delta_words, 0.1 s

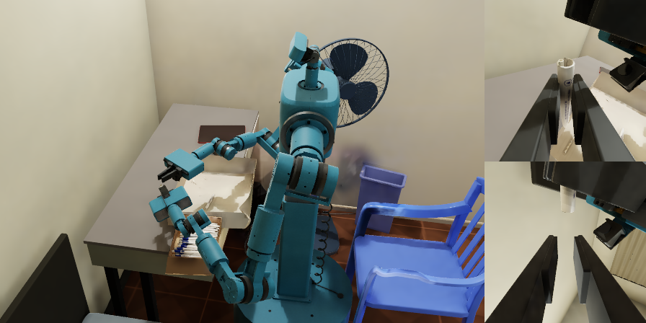R -304 1056 1435, -65 3 -76, 76 6 -65, 14. L -306 1113 1432, -37 14 92, 88 -27 39, 9. Camera 1290, 0 56 83, 100 0 0

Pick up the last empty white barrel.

R right 15 up 13 away 17 tipaway 0 close 1 L right 0 tipaway 0 close 9
